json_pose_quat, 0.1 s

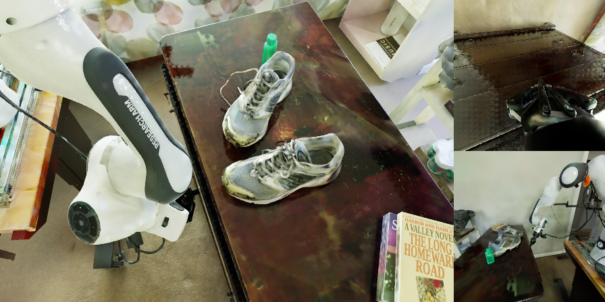R 513 -222 -102, 44 40 -81, -26 92 31, 0. Camera 577 -494 655, 3 46 -89, 100 -6 1
{"arm": {"position": [0.513, -0.222, -0.102], "rotation": [0.247, -0.086, 0.947, 0.187], "gripper": 0.000}}

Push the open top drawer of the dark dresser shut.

{"arm": {"position": [0.543, -0.217, -0.100], "rotation": [0.278, -0.085, 0.937, 0.193]}}
